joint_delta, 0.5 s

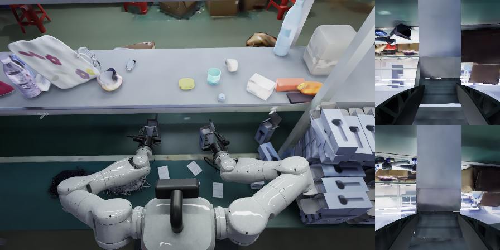R joints -8 -33 -39 -112 -104 28 44, 515 -152 227, 93 27 -24, -28 96 0, 51. L joints 43 -36 -7 -104 113 13 -50, 565 193 226, 98 -3 -21, 3 100 1, 51. Camera -154 -40 1290, 57 1 -82, 0 -100 -2

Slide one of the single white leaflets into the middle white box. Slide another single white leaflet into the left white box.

R497500500501501501499465 L500500500501500502500465
